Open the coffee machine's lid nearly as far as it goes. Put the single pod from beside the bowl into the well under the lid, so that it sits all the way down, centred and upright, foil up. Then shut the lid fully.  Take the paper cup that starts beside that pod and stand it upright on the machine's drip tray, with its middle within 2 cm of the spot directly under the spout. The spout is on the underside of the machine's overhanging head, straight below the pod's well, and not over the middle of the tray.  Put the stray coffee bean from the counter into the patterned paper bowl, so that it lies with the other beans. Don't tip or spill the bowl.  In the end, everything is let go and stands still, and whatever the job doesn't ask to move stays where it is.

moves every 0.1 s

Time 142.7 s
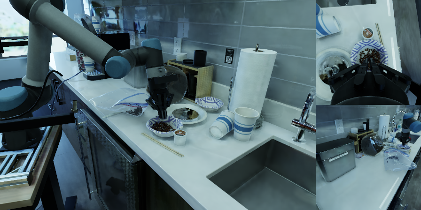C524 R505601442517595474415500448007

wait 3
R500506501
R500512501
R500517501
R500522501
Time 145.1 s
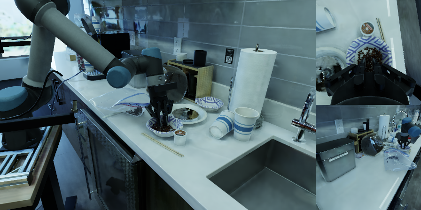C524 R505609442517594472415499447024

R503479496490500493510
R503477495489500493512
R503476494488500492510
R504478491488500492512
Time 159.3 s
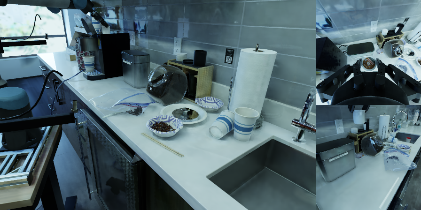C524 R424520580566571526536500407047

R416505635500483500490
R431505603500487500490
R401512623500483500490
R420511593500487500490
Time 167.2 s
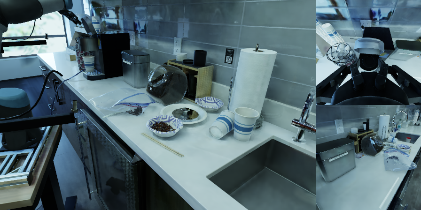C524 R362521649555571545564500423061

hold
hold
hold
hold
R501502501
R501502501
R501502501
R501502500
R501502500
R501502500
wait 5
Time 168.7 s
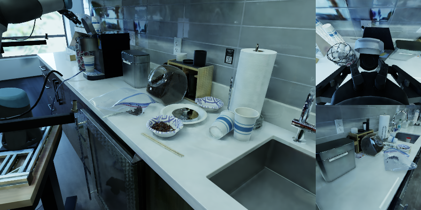C524 R362521648555571545564500423061

R500494500500500500486
R501488501500500500486
R501483501500500500473
R501479501500500500473
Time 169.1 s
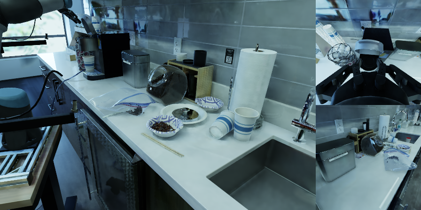C524 R362519648555571545564500423049

R501478501500500500469
R502477501500500500473
R502477502500500500468
R503477502500500500472
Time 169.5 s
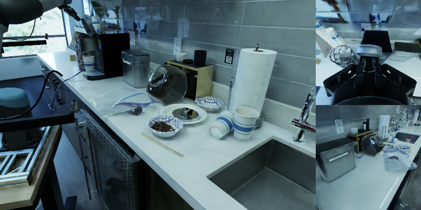C524 R363513648555571545564500423022

R504477503500500500476
R505478504500500500480
R507478505500500500490
R508479506500500500494
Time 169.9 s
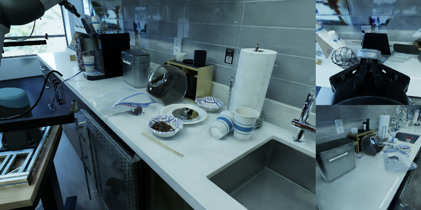C524 R364508649555570545564500423002

R510480507
R511480508
R512481509
R513482509
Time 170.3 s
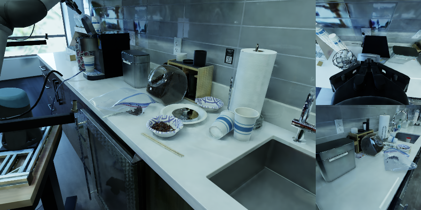C524 R366503651555570545564500423001

R514486510
R516489511
R517493512
R518496512
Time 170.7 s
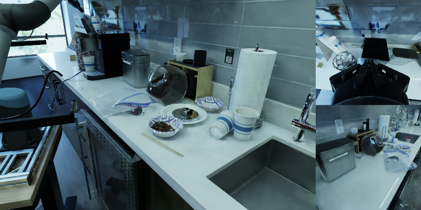C524 R370500654555570545564500423001

R519498513
R519500513
R520501513
R520502513
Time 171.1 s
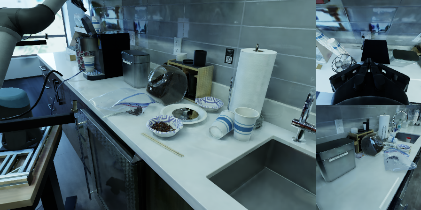C524 R375499657555570545564500423001

R518506512
R515510511
R510515507
R506519505
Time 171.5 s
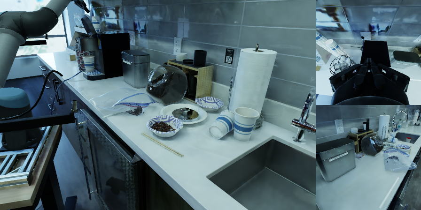C524 R378501659555571545564500423001

R502522502
R499521499
R495519496
R491517493
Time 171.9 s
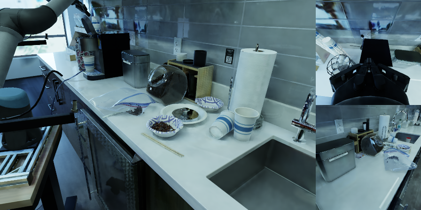C524 R379507660555571545564500423001

R487513491
R483510489
R481509488
R480509488
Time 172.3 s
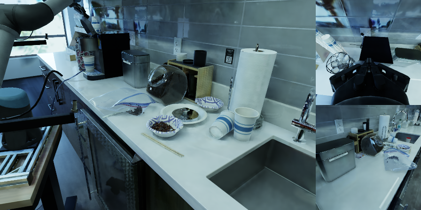C524 R376511657555571545564500423001

R480510488
R481510488
R481511489
R482512489
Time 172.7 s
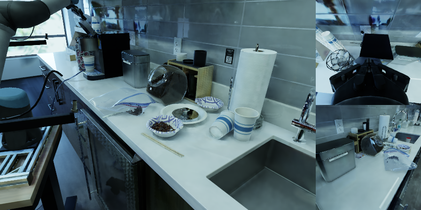C524 R372514655555571545563500423001

R482513489
R483514490
R484515490
R485515491
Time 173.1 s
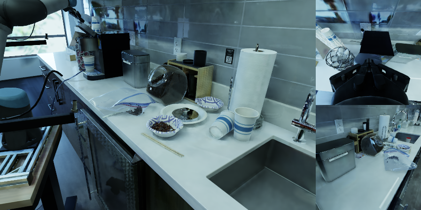C524 R368518652555571545563500423001

R486516491
R486516492
R489512494
R490512495
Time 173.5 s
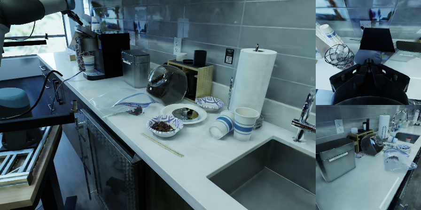C524 R366522651555571545563500423001

R491511495
R492511496
R493511496
R493510497
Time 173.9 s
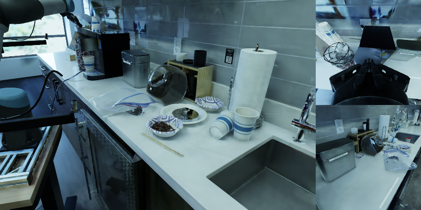C524 R365525650555571545563500423001

R494510497
R494509497
R495508498
R495507498
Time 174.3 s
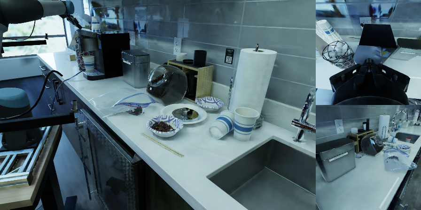C524 R364528649555571545563500423001

R495506498
R496506498
R496505498
R496504499
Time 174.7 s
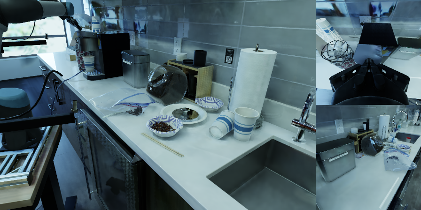C524 R363530649555571545563500423001

R496503499
R496503499
R497502499
R497502499
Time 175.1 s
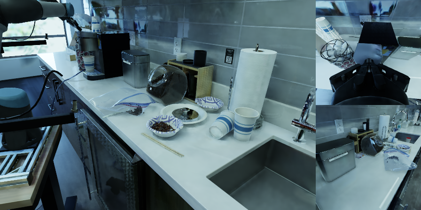C524 R363531649555571545563500423001

R497502499
R497502499
R497502499
R497502499
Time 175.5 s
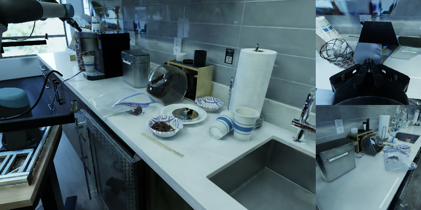C524 R363532649555571545563500423001

R497502499
R497502499
R496502499
R496502499
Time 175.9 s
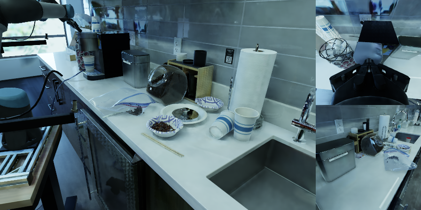C524 R363533649555571545563500423001

R496501499
R497500499
R497500499
R497500499
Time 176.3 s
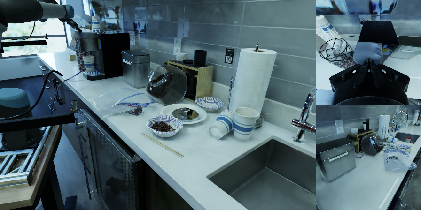C524 R363533649555570545563500423001

R497500499
R497500500
R498500500
hold
hold
hold
R499501500
R499502500
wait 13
R497497498
R495492496
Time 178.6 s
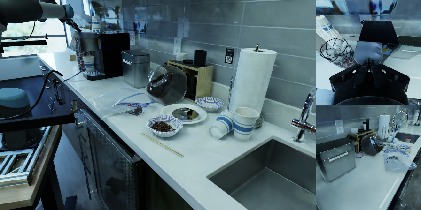C524 R362533648555570545564500423001

R493487495499500500540
R492482493500500500540
R491478493500500500540
R491476492500500500540
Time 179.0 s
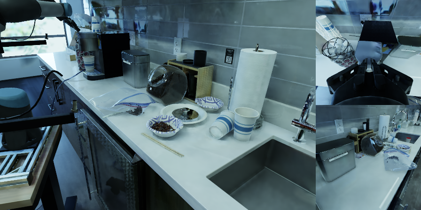C524 R360531647554571545564500423020

R491475492501500500540
R492474492501500500540
R494479494501500500540
R497484496501501500540
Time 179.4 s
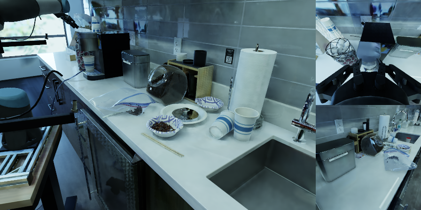C524 R357526645554571545564500423056

R499488498501501499536
R501491499501501499522
R501493499501500499508
R502494500
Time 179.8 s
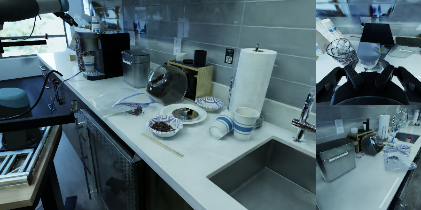C524 R357525644555571545564500423084

R502495500
R502496500
R501498500
hold
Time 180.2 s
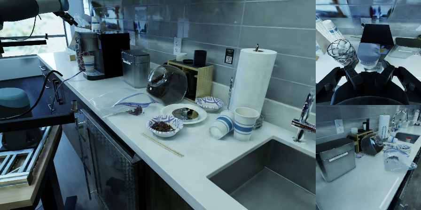C524 R357524644555570545564500423085

hold
hold
hold
hold
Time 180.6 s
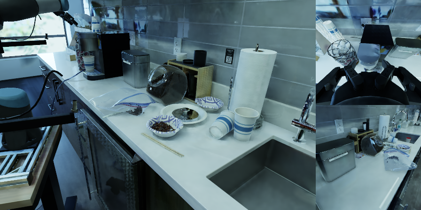C524 R357523644555570546564500423085

hold
hold
hold
hold
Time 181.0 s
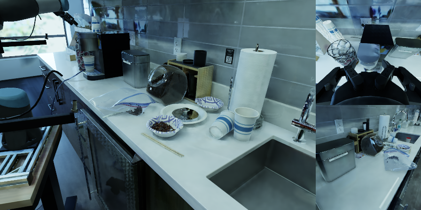C524 R357524644555570545564500423085

hold
hold
hold
hold
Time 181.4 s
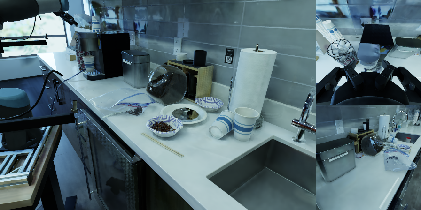C524 R357524644555570545564500423085

done
